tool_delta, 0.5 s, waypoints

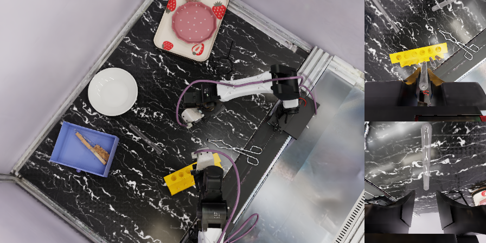R 124 1415 335, 2 100 -1, -61 2 80, 46. L 66 1267 56, -16 78 61, 97 1 24, 14. Camera 1494, 0 98 19, 100 0 0

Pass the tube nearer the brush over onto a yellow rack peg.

R504505530499500501501 L489500516500496501486
